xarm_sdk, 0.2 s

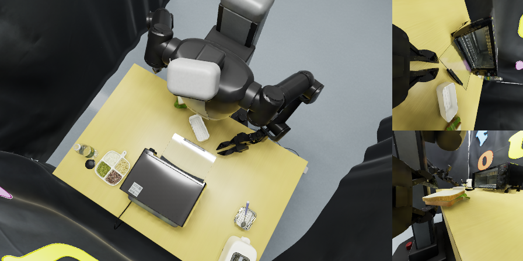R -108 -187 27, 46 87 -20, -9 -18 -98, 55. L 122 160 55, 61 -59 -53, -71 -70 -4, 14. Camera 400 187 1455, -22 -13 -97, -53 85 0
right.set_servo_cartesian([-107.6, -187.5, 27.1, -101.4, -0.3, -27.7])
right.set_gripper_position(502)
left.set_servo_cartesian([122.2, 159.6, 55.0, -175.9, -58.0, -48.6])
left.set_gripper_position(128)

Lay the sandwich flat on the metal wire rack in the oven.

right.set_servo_cartesian([-108.1, -191.3, 31.3, -101.6, -0.1, -27.7])
right.set_gripper_position(420)
left.set_servo_cartesian([118.0, 160.9, 52.0, -177.6, -60.0, -42.6])
left.set_gripper_position(71)
